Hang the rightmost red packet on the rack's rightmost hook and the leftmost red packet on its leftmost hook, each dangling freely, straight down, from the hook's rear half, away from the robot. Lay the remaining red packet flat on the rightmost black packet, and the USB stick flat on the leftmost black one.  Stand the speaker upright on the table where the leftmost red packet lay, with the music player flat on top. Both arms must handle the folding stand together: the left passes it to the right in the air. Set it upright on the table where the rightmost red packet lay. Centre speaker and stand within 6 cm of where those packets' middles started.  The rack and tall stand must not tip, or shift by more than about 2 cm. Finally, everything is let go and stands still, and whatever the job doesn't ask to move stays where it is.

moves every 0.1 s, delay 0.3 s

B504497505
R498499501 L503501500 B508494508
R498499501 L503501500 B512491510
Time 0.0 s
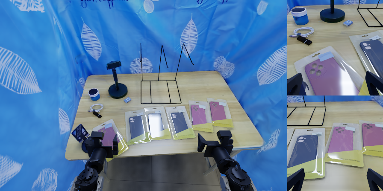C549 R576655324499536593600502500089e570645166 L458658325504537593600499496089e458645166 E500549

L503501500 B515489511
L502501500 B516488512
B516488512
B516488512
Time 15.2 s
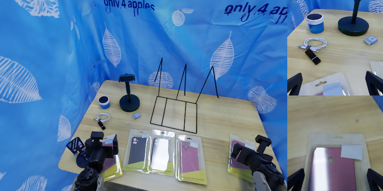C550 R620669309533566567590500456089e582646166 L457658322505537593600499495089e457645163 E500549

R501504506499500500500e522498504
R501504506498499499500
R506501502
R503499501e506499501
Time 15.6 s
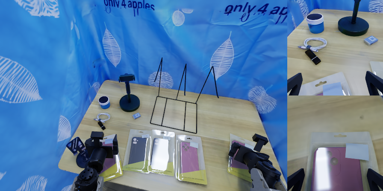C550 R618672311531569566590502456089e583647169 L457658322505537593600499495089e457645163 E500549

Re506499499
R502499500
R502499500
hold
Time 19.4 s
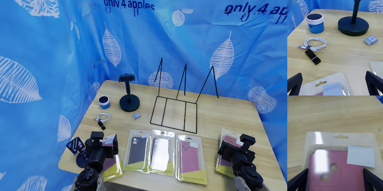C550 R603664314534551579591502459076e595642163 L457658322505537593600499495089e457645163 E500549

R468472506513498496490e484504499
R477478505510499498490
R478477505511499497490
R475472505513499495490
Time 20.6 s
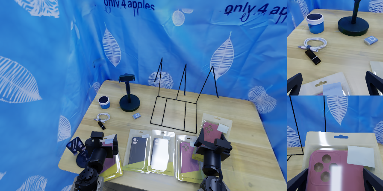C550 R572639317531500595595503469076e588643162 L457658322505537593600499495089e457645163 E500549

R491463496520496493490e498502504
R494467504519497494490
R498470513519498494490
R502478518515499496490
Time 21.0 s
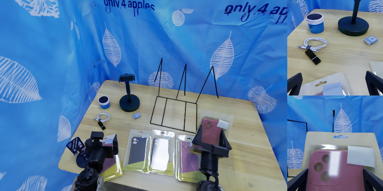C550 R567627316525472593597501474076e590643163 L457658322505537593600499495089e457645163 E500549

R504483516510500498490
R503487512506500498490e493507514
R502489508505500498490e492505509
R501490503504500500490
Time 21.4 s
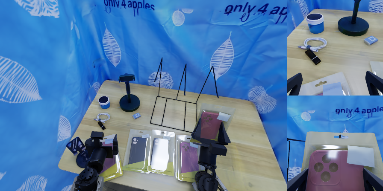C550 R566620320520453586597499477076e590646170 L457658322505537593600499495089e457645163 E500549

R500491503504500500490
R500490504505500499490
R500490505504500499490
R500490504504500499490
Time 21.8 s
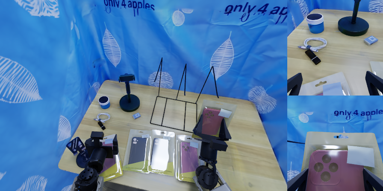C550 R568620323520450584597498476076e588648173 L457658322505537593600499495089e457645163 E500549

R500490503504499500490
R500491503504499500490
R500490502503500499490
R499491500
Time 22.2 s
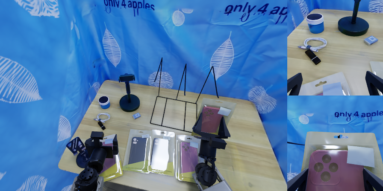C550 R568619325519448583597498476076e588648176 L457658322505537593600499495089e457645163 E500549

R499491499
R499491498
R499491498
R499491498
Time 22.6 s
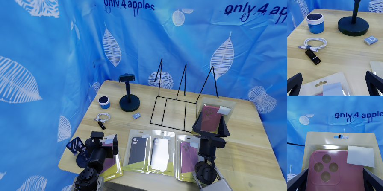C550 R568619326519447583597498477076e588649177 L457658322505537593600499495089e457645163 E500549

R500494499
R500496500
R500497500
R500497500
R500498500
hold
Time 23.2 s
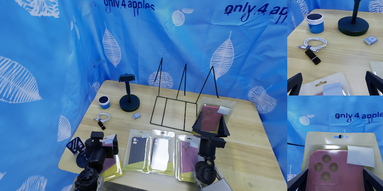C550 R568619326519447583597498476076e588649177 L457658322505537593600499495089e457645163 E500549

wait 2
R501500502
R501500505502500500490
R502501508
R502501509
R502503508501500500490
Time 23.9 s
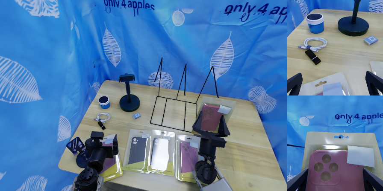C550 R568618327519446582597498477076e588649178 L457658322505537593600499495089e457645163 E500549

R501503506
R501504507
R501503506501500499490
R502503507
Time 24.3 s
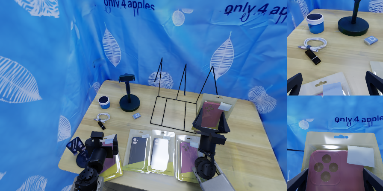C550 R569616329519443580597499477076e588650181 L457658322505537593600499495089e457645163 E500549

R503505507
R501504504
R500504502
R500504501
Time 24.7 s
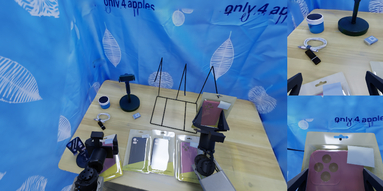C550 R569617331518442579597499476076e588651183 L457658322505537593600499495089e457645163 E500549

R500504501
R500504501
R500503501
hold
hold
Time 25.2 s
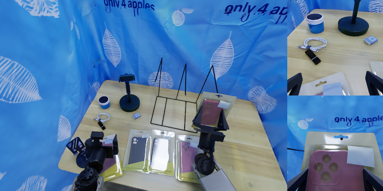C550 R570617332518442579597498476076e588651184 L457658322505537593600499495089e457645163 E500549

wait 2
R499499495499500501490
R498498491497499501490
R498499487496499501490
R498499483496499501490
R499500484495499501490
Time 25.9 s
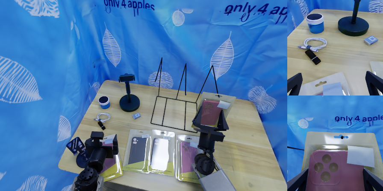C550 R569618332518443580597498477076e588650183 L457658322505537593600499495089e457645163 E500549

R499499486496499501490
R499499490
R499499494
R500499496498500500490
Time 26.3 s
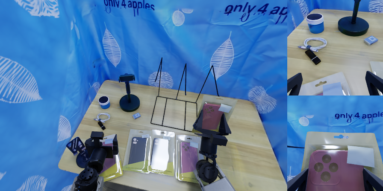C550 R569617327519448583597499477076e588649177 L457658322505537593600499495089e457645163 E500549

R501499500500500500490
R501499502
R501500505502500500490
R501500506503500500490
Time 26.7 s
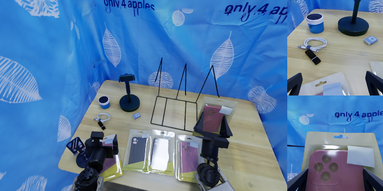C550 R569617325519450584597498478076e589648175 L457658322505537593600499495089e457645163 E500549

R502500506
R502500506502500500490
R501500503
hold
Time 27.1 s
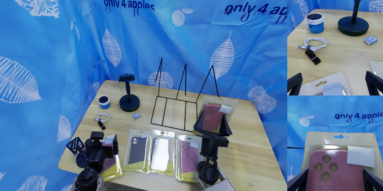C550 R569617326518448583598499478076e589648176 L457658322505537593600499495089e457645163 E500549

hold
hold
R501501500
R501502501
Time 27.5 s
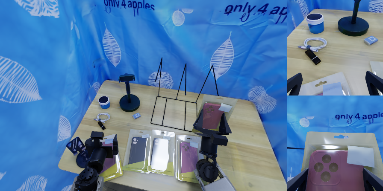C550 R569617328518447583598499478076e589649178 L457658322505537593600499495089e457645163 E500549

R501502501501500499490
R501502502
R501502502
R501501502
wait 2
